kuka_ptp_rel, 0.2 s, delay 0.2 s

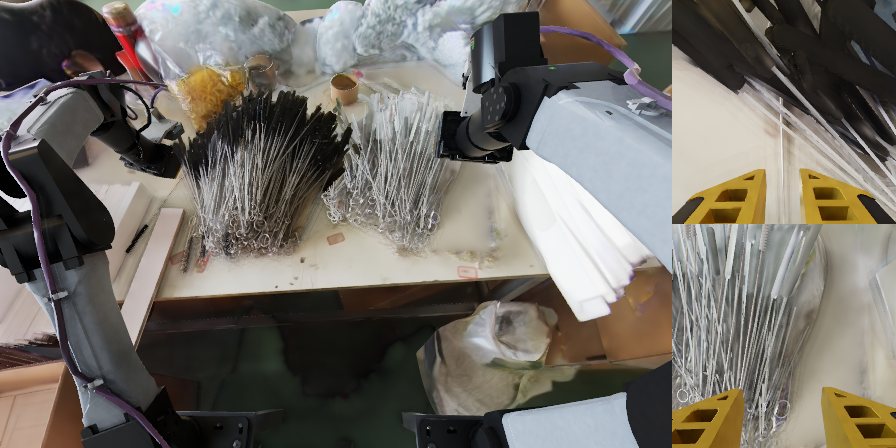R joints 5 96 80 -40 8 10, 434 -216 188, 57 -9 -82, -14 -99 1, 39. L joints 19 145 130 -64 8 36, 512 386 43, 23 -8 -97, -30 -95 0, 14. Camera 62 -23 570, 50 4 -87, 1 -100 -4

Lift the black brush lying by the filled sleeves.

R: GRIP(39.7)
L: PTP_REL {A1 -0.09, A2 1.42, A3 1.28, A4 -0.60, A5 -0.38, A6 -0.06}
L: GRIP(14.0)
